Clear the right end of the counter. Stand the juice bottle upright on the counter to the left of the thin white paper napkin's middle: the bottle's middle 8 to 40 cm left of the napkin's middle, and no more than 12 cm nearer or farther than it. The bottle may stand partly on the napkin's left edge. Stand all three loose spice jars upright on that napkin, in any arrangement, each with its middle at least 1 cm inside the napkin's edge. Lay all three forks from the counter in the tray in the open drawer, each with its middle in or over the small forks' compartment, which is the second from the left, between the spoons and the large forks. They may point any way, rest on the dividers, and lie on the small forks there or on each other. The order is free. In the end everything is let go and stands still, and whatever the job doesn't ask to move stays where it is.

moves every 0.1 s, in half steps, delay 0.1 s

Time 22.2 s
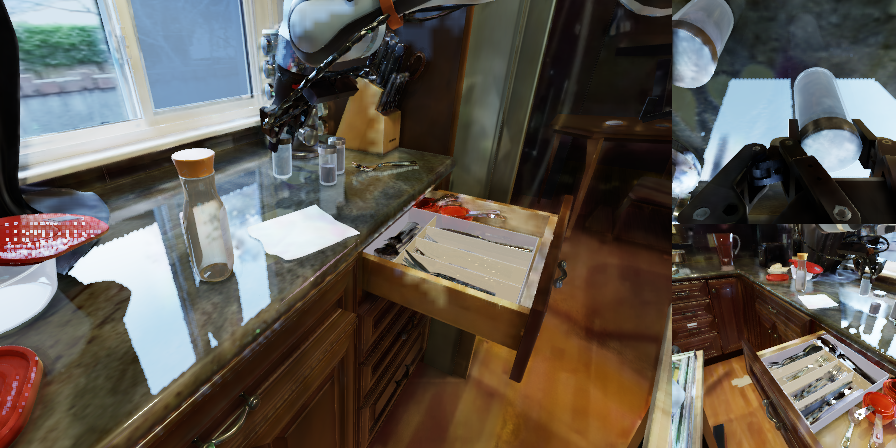C528 R469552442472594520442500419044e587478363

R508494495
R508494495
R508494495
R508494495
R509494493
R509498493
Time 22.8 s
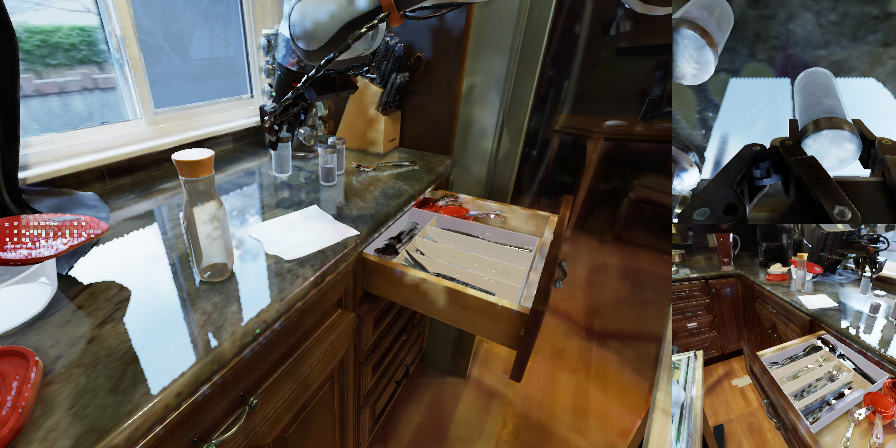C528 R469551442472594520441500419044e587478363

R508500495
R508502496
R504502500
hold
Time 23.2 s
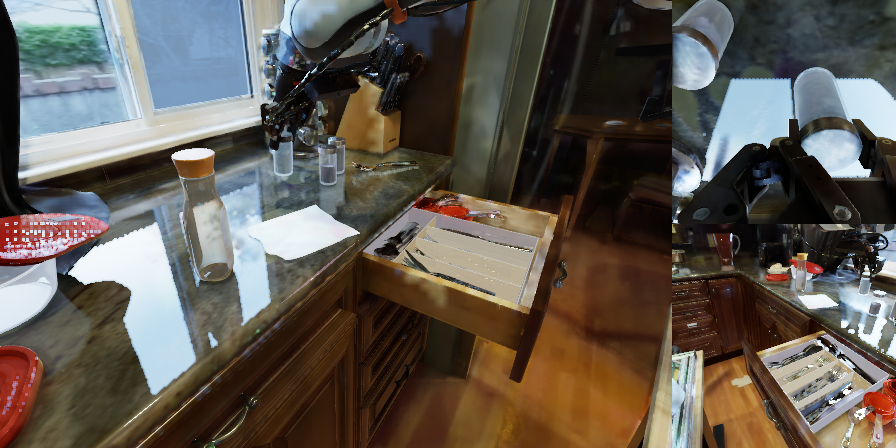C528 R470551441472594520441500419044e588477362

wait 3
R503500482
R506500462
R511498425
R514494394
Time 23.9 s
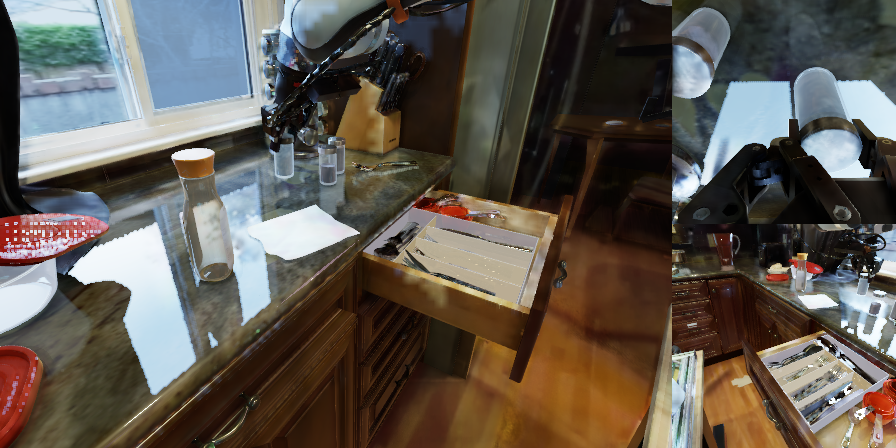C528 R470552439473594519441499419044e588476362

R520492362
R528492340
R535492325503500503490
R541492323
